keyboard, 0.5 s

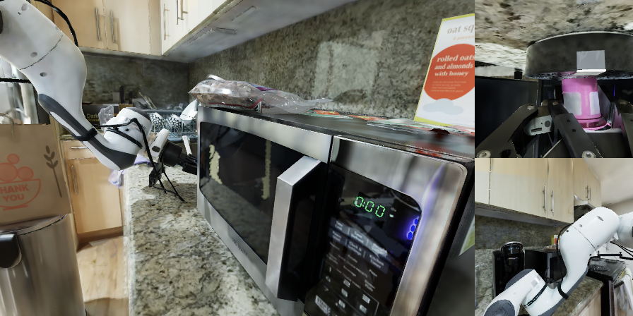R -79 265 751, 91 41 9, -10 0 100, 40. Camera 321, 2 27 96, 100 -6 0

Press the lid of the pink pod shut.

> d1 z31
